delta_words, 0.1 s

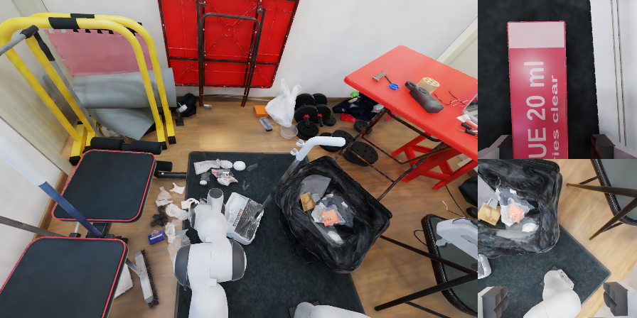R 702 509 96, 0 100 0, 77 0 -64, 78. L -2 1181 419, -1 100 -5, 87 -1 -49, 53. Camera 1203, 11 80 59, 99 -13 0

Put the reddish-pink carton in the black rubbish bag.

R right 0 tipaway 0 L right 2 ccw 1 tipleft 1 close 1
